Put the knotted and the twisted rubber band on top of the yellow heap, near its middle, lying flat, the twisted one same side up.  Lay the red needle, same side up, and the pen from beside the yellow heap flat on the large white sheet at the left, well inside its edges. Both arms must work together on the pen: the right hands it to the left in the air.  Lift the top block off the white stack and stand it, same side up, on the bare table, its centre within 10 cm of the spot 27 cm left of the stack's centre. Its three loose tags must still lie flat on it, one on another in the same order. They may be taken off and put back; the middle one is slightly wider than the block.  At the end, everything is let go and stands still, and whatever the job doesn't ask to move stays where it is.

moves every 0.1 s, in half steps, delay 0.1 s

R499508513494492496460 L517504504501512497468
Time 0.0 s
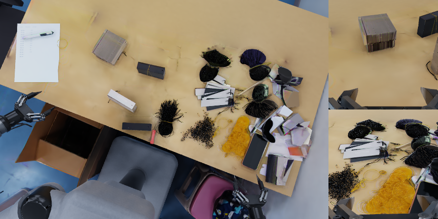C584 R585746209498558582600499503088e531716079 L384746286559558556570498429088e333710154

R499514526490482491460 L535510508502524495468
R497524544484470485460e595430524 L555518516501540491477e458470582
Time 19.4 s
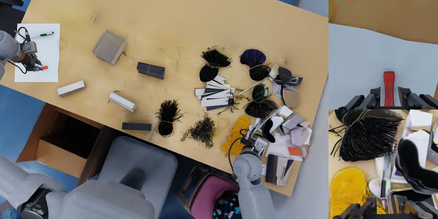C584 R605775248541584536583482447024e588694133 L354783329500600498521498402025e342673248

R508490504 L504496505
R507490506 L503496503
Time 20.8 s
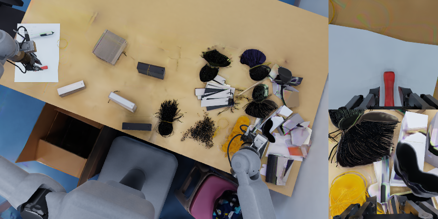C584 R607776251543583534580481443024e589695138 L354781329501600498521498402026e342672247

R522548513500506500500 L498460501
R516536509 L498460501
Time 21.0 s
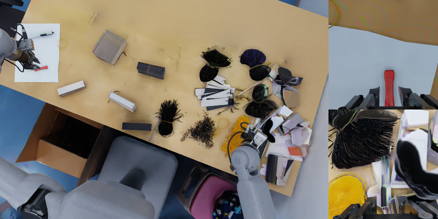C584 R609780252544583533579481441024e590696141 L354777329501600498521498402026e342671246

R510526505 L499460503
R506520500 L498462501
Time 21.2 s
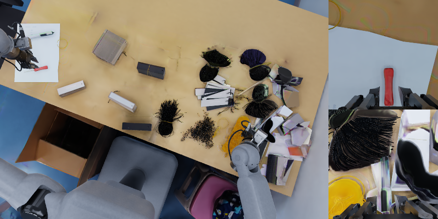C584 R611783254545583533578481440024e590697142 L354773329501600498521498402026e342670245

R502516499 L498462501
R499512498498500501475 L499476503e505478496
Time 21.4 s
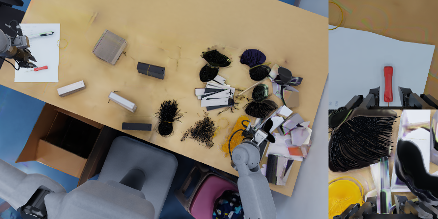C584 R611784254545583533578481440024e590697143 L354769329501600498521498402026e341669245

R499508496498500501475 L499492503e506482500
R499506496498500501485 L494500500
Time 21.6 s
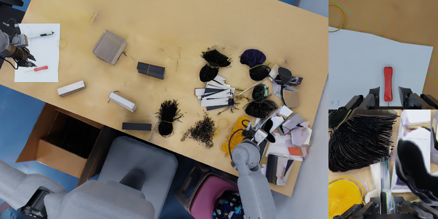C584 R611784254545583533578481440016e591697143 L354767329501600498521498402026e342667244

R497506497498500501485 L496500500
R497506497498500501485
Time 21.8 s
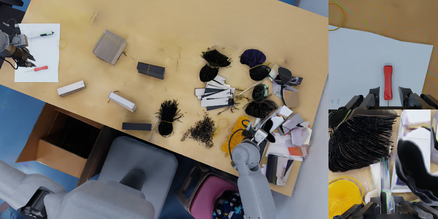C584 R611784254545583533578481440015e591697143 L354767329500600498521498402026e342667244

R499506496
R499506496
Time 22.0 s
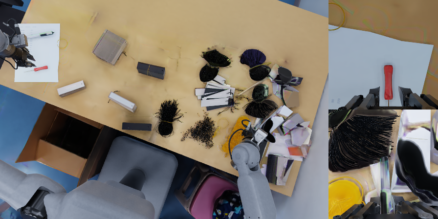C584 R612784254545583532578481440015e591697144 L354767329500600498522498402026e342666244

R499506496
R499506496
R499506496
R499504496
R499504496
R499506496
R497504497
R499504496
R499504496
R497504497
R497504497
R495486498 L526490495500510496500
R491468499 L550480492502518493500
R485448506 L582468484500528487500
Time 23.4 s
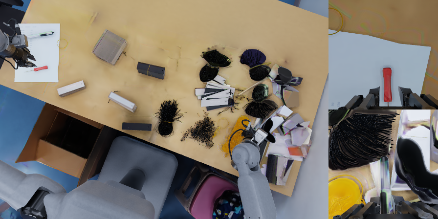C584 R611784253544584531578481440015e591697143 L357766329502600498518498402026e342666244

R485430516 L602460481499534485500
R472418523506496498490 L616452480500538483500e515470501
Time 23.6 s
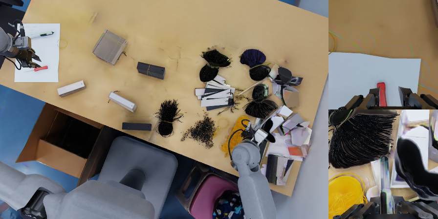C584 R609780253544585530578481441015e591696143 L365763327506600497507497400026e342665243

R460410525506494498490 L622450478499542481500e521464505
R434420535506478498490 L619454477499538485500
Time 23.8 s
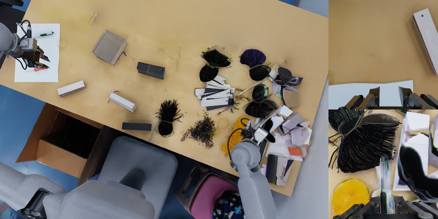C584 R606773254543585531579481441015e591696143 L377758325513599496493497400026e343662243

R411436546506464498490 L621460474499534485500
R389452550504452499490 L627464474499532485514
